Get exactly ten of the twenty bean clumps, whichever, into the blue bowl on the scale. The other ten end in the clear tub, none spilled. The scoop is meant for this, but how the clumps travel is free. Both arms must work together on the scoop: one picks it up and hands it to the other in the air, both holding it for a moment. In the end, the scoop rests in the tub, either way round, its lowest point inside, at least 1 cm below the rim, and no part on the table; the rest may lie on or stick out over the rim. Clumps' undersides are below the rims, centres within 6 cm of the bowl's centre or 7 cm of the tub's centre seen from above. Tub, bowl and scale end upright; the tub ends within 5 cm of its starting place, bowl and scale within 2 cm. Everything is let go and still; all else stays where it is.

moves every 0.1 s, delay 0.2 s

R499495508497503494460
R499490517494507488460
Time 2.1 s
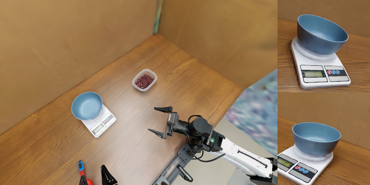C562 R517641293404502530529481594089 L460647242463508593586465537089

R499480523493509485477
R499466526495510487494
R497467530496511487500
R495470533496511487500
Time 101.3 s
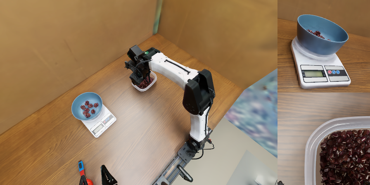C562 R503663358481597517564499577050 L460647242463508593586465537089

R516497509498497500500
R513499507497497500500
R514500507497498500500
R513503507497498500500
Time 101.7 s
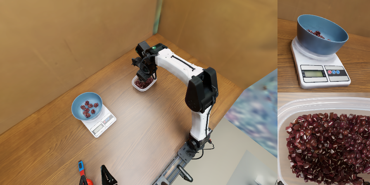C562 R513662362484598515565498576050 L460647242463508593586465537089

R511504504496498500500
R508504503496498500500
R507503503496498500500
R506503502497499500500
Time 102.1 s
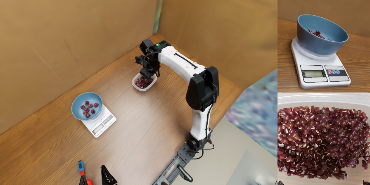C562 R517662365486598514565498576050 L460647242463508593586465537089

R507503502497499501500
R507503502497499501500
R505503501497499501500
R502503499497498501500
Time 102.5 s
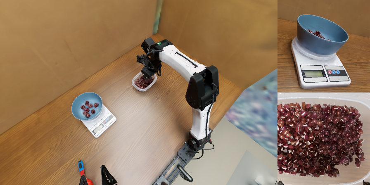C562 R519662366487598514566498575050 L460647242463508593586465537089

R500503498497498501500
R499503497497498501500
R499503497497498501500
R500503497497498501500
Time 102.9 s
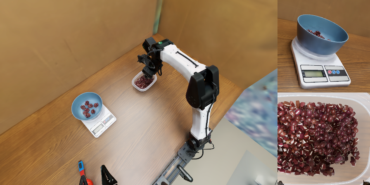C562 R520662367487598514566498575050 L460647242463508593586465537089

R499503497497498501500
R499503497497499501500
R499503497497499501500
R500503497497499501500
R499503497497499501500
R499503497497499501500
R500503497497499501500
R499503497497499501500
R500503497497499501500
R500503497497499501500
R499503497497499501500
R500503497497499501500
R500503497497499501500
R500503497497499501500
R500503497497499501500
R500503497497499501500
R499502498497499501500
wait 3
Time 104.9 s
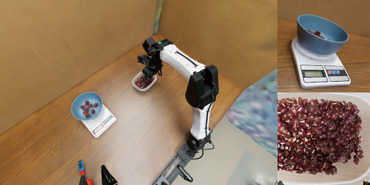C562 R520663366487598512565500576050 L460647242463508593586465537089

hold
hold
hold
hold
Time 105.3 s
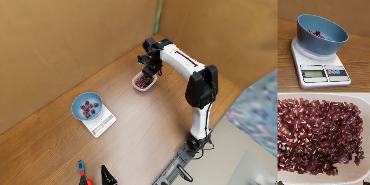C562 R520663366486598511565501576050 L460647242463508593586465537089

hold
R497510506499502495500
R494520512497503490500
R493528516496505485500
R494529515497506484500
R493520511501505487500
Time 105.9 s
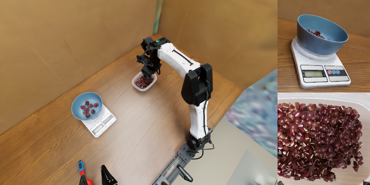C562 R519668370493600505566501575050 L460647242463508593586465537089

R494514508503504491500
R497510506503503494500
R499511504503503495500
R499512502502502495500
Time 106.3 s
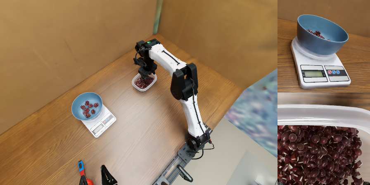C562 R517675373502600503568496573050 L460647242463508593586465537089

R499511500501502495500
R498512501501501496500
R497511501502501496500
R497509502502501497500
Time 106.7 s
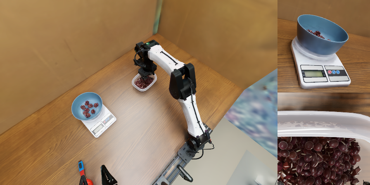C562 R518678373504600502569496572050 L460647242463508593586465537089

R497507502503501497500
R496505501503501497500
R497503500503501497500
R497503500502501497500
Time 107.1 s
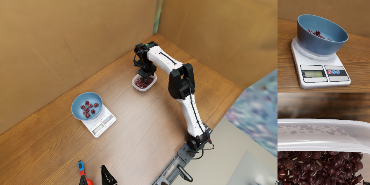C562 R518680374505600502569495572050 L460647242463508593586465537089

R497503499502501497500
R497503499502501497500
R497502499502501498500
R497502499502500498500
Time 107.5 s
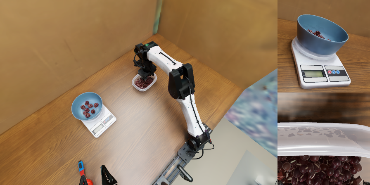C562 R518680374505600502570495572050 L460647242463508593586465537089

R497502499502500498500
R497502499502500497500
R497502499502500497500
R497502499502500498500
R497502499502500498500
R497502499502500498500
R497502499502500498500
R497502499502500498500
R497502499502500498500
R497502499502500498500
R498502498
R499502497
R501502498
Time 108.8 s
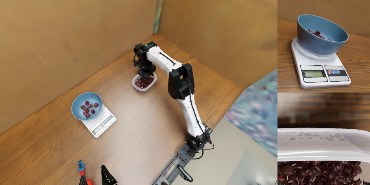C562 R517680374506600504569493572050 L460647242463508593586465537089

R502502498
R502502498
R502502498
R502502498
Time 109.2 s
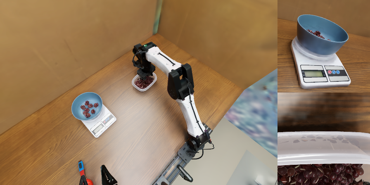C562 R517680374507600504569492572050 L460647242463508593586465537089

R502502498
R504504497
R506504496
R506506497
R504505499
R504502499
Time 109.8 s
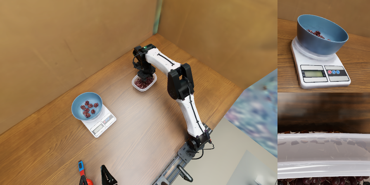C562 R518684373508600503569492572050 L460647242463508593586465537089

R504505499
R504508499
R504510499
R504509498
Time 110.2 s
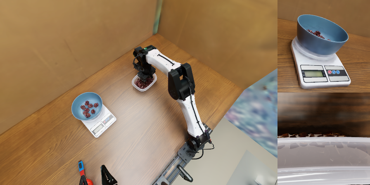C562 R518684373507600505569491572050 L460647242463508593586465537089

R504512498
R504514498
R504517498497500499500
R503518498496500499500
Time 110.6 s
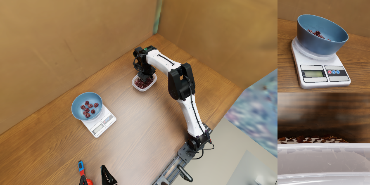C562 R518685374507600507569490571050 L460647242463508593586465537089

R503517496495500500500
R502516495495500500500
R502514495496500500500
R502513496496500500500
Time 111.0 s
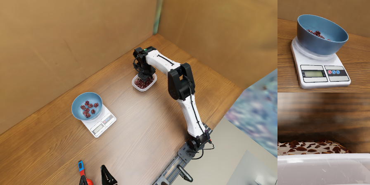C562 R518686375509599508569488571050 L460647242463508593586465537089

R502513496496500500500
R502513496496500501500
R502513496496500501500
R502513495496500500500
R502513495496500500500
R503513496496500500500
R502513496496500500495
R502513495496500500495
R502513496496500500494
R503512497496500500494
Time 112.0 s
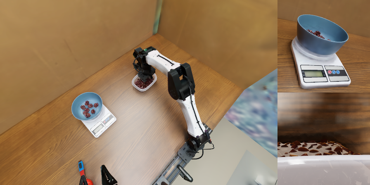C562 R518686375508599507569489571047 L460647242463508593586465537089

R503512497496500500494
R504512498497500499494
R504512498497500499494
R505512498497500499495
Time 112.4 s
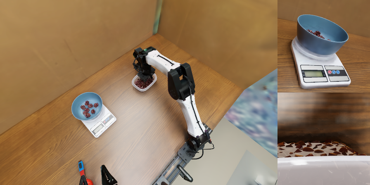C562 R517686374507600506569491571041 L460647242463508593586465537089

R504512498497500499507
R503504500497500499500
R501495502497500499500
R499476501
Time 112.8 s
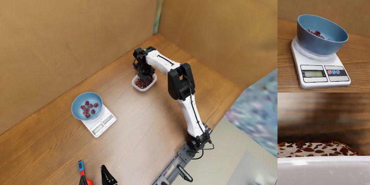C562 R517686374507600506569491571040 L460647242463508593586465537089

R498457499
R494447491504499508500
R491447484507497514500
R492448466507494519500
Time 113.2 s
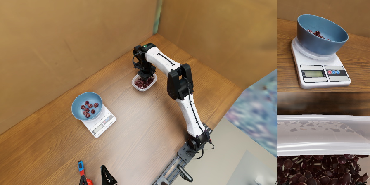C562 R519680372510600502569492572040 L460647242463508593586465537089

R490444459508492524500
R491457468505493519500
R492472481501494512500
R493488491499495507500
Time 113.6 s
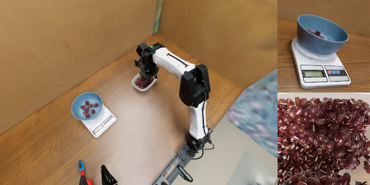C562 R518668364495599511568496573040 L460647242463508593586465537089

R495494494499496504500
R495492496500497504500
R495491497501497504500
R495491497501497504500
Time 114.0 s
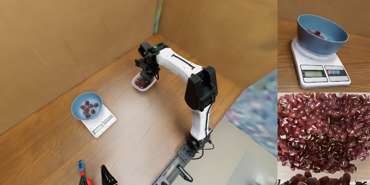C562 R517665361490599511567499574040 L460647242463508593586465537089

R496491497500497504500
R496490497501497504500
R495490497501497504500
R496490497501497504500
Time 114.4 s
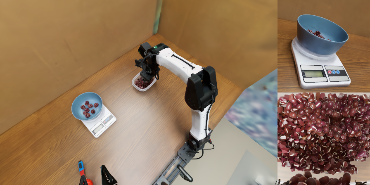C562 R517666361490599511567499574040 L460647242463508593586465537089

R496489497501497504500
R496489497501497504500
R496488497501497504500
R496488497501497504500
R495488497501497504500
R496488497501497504500
R495488497501497504500
R496488497501497504500
R496488497501497504500
R495488497501497504500
R496489497501497504500
R496488497501497504500
R496488497501497504500
R496488497501497504500
R483487489502496505500
R471485481503495507500
R461484474503495507500
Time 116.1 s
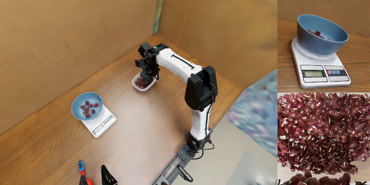C562 R516666361489599511566499575040 L460647242463508593586465537089

R471483479502497507500
R473484481502499507500
R472484481503500507500
R466484476503499507500
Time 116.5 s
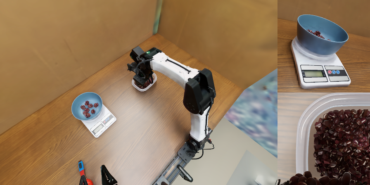C562 R506665354485598512561500579040 L460647242463508593586465537089

R475485481502500506500
R476484482503500506500
R473484482503501506500
R467483477504500507500
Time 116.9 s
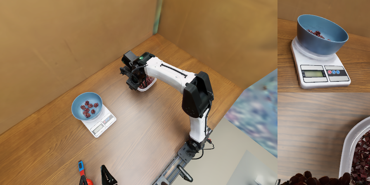C562 R496664348481597513558500581040 L460647242463508593586465537089

R475483483503500506500
R475482486503501506500
R473481486504501506500
R464480482505500507500
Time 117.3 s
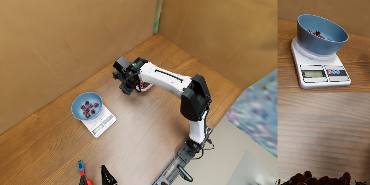C562 R486663340476596513556502583040 L460647242463508593586465537089

R469480488505500507500
R469481491505501507500
R468485491505501506500
R461486486505500506500
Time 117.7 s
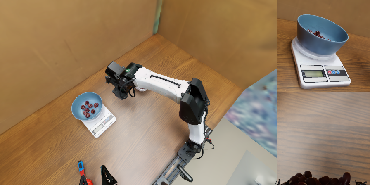C562 R477661333472595515553502585040 L460647242463508593586465537089

R469491489504500504500
R470493490503501504500
R468492490504501505500
R461490485504501506500
